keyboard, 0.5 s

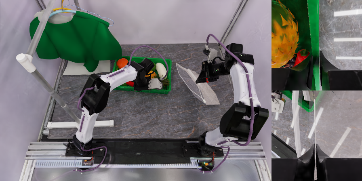R 291 728 474, -55 75 37, 82 41 40, 2. L -4 891 525, 21 97 11, -11 14 -98, 10. Camera 942, -3 87 50, 100 3 0

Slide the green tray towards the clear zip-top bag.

R> d1 x2 L> a5 r1 s65 q4 x10
